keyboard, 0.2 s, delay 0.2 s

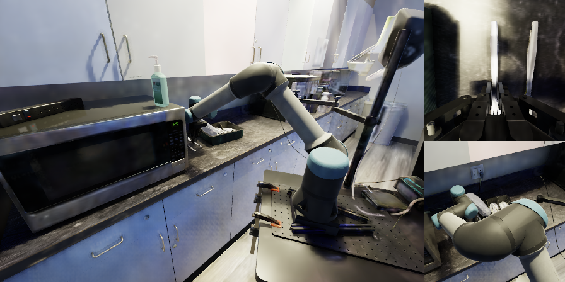R -127 485 1088, -8 99 9, -76 0 -65, 8. Camera 519, 0 41 91, 100 0 0

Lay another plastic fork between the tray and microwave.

> z18
